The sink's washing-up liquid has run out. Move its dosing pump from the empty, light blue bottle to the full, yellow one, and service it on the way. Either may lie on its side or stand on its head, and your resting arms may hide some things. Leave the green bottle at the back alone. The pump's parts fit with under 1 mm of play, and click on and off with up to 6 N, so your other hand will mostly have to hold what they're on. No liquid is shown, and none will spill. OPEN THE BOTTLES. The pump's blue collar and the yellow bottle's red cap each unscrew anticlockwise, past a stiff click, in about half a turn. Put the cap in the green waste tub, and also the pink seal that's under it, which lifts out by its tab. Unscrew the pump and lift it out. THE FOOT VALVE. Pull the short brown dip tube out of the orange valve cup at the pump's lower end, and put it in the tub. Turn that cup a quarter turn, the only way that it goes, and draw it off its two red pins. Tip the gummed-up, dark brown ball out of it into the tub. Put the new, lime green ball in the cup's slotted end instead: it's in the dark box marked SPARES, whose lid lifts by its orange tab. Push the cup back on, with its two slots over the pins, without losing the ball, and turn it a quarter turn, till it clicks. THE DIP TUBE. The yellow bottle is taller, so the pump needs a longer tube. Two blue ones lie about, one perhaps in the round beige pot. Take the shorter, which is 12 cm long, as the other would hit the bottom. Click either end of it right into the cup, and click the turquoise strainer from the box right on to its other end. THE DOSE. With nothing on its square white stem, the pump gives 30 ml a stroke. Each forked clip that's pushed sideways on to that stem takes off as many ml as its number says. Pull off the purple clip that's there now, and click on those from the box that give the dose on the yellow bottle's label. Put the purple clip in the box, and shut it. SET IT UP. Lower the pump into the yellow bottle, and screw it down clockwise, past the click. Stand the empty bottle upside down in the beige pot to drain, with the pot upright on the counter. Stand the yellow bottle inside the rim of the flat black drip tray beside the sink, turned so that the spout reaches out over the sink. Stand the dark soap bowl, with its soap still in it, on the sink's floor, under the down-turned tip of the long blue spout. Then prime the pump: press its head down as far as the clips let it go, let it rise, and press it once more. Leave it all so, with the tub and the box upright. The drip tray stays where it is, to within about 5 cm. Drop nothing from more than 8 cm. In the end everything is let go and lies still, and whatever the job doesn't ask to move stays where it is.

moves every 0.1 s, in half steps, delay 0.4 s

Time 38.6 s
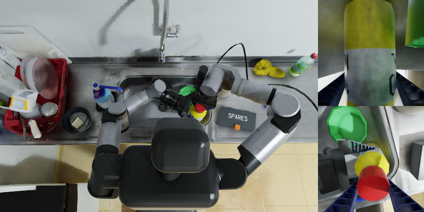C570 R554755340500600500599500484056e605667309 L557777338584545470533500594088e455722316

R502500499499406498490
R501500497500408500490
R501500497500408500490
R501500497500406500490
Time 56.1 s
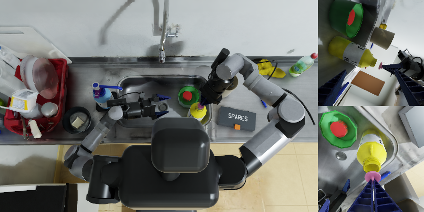C570 R554746340480597483565500424004e611673306 L509756346591522535510406532102e410739269

L472486496517494510500e490490472
L490496496506498504500e496496486
hold
hold
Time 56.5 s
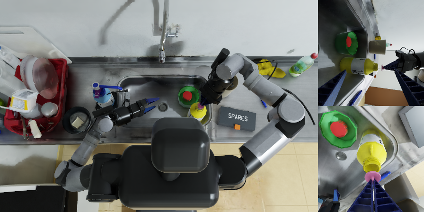C570 R554746340480597483565500424004e611673306 L496750346583522551524403502102e405737255

hold
hold
L494504500503498503500e502502490
L479510502515490509500e508504468
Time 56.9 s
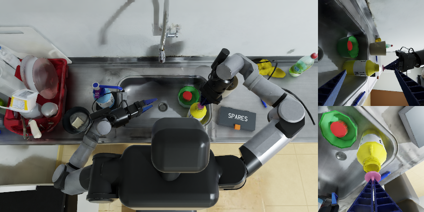C570 R554746340480597483565500424004e611673306 L494749345583522552525403500102e405736251

L458520504527482519500e516506439
L436526503538474529500e527506415
L413526500544468542500e536498394
L391526489544464553500e545488384
L377518480543464562500e552474381
L370512470536464570500e557464387
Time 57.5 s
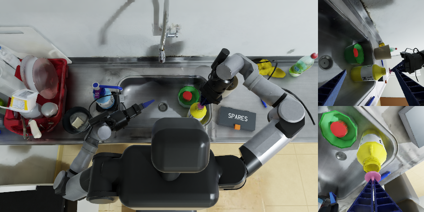C570 R554746340480597483565500424004e611673306 L484754346569521569545413482102e409736237

L373500462529468570500e556456401
L392492459523476564500e550454418
L415492464513482553500e541460442
L449494476507488532500e527474465
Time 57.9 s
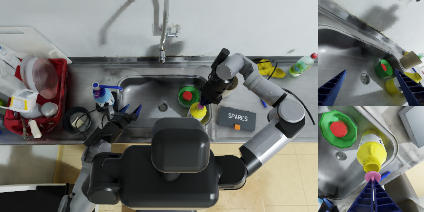C570 R554746340480597483565500424004e611673306 L461757343541523588581446476102e418732219

L481496491503494512500e512490486
hold
hold
hold
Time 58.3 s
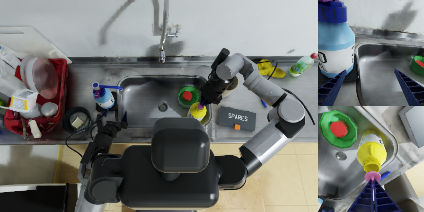C570 R554746340480597483565500424004e611673306 L443755336520524595597484484102e426725205

hold
L463494509503498507500e477494507
L388476532513492525500e447486522
L367466540517488530500e442486527
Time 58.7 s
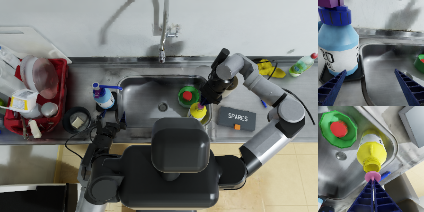C570 R554746340480597483565500424004e611673306 L443755336519524595598485484102e425724205

L427478522509492516500e469494515
L483496505
L501500502
hold
hold
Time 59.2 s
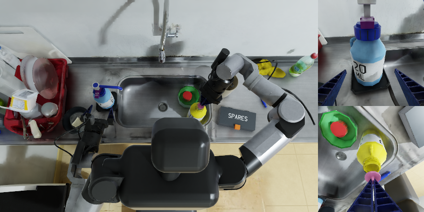C570 R554746340480597483565500424004e611673306 L424750342510518598599500490102e419722207

hold
hold
R495502509503494501496e496504506
R482510534509484505496e483512520
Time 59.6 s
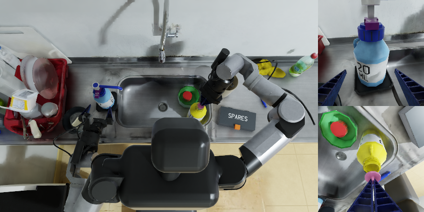C570 R554746340480597483565500424004e610673307 L424750342510518598599500490102e418722208

R468520557516472506496e466524534
R459526567518468508496e458530539
R458524559515472509496e460528534
R473518539509482505496e473520522
R490508517503494501496e489510509
hold
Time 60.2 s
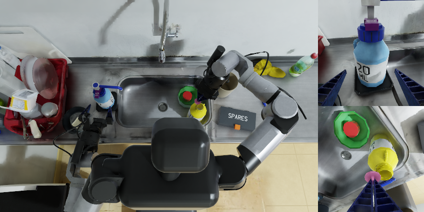C570 R548749350479597489579510439004e606676311 L424750342510518598599500489102e418722208

hold
hold
hold
R501514502504494498496e498504501
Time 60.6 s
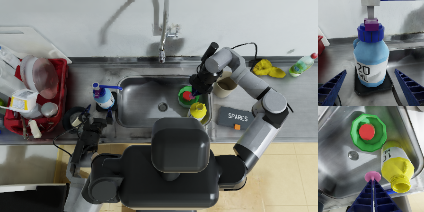C570 R544751355478597491583514446004e601680315 L424750342510518598599500489102e418722208

R502548510508478492496e483514511
R502588516511456485496e463526524
R507612521515442479496e450532530
R509610522514440477496e448532526
R509592516511446480496e453528522
R506556510507464486496e470518512
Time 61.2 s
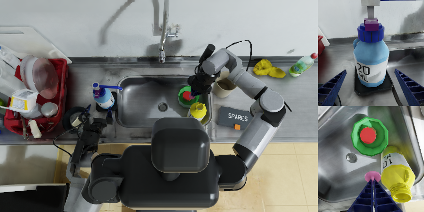C570 R544760358485599494592512462004e597682317 L424750342510518598599500489102e418722208

R504522505502486495496e487508505
R501506502
hold
hold
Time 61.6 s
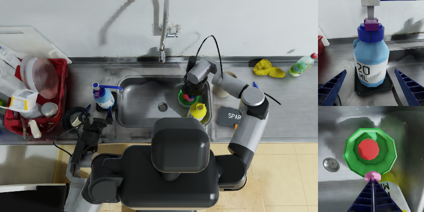C570 R546779362500600500600500500004e589687321 L424750342510518598599500489102e418722208

hold
hold
hold
R501522502e496512502
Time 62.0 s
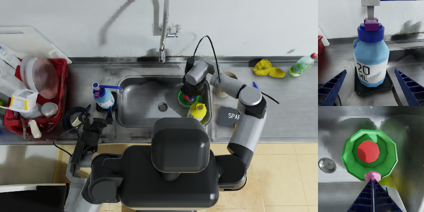C570 R546779362500600500600500501004e587689322 L424750342510518598599500489102e418722208

R504562505e486534504
R505572502e486540502
R506540498e492522501
R501508502
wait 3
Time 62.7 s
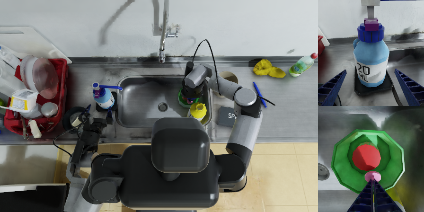C570 R546790362499600500600501501004e586694322 L424750342510518598599500489102e418722208

hold
R500498500500500500514
R500498500500500500512
R500500500500500500509
hold
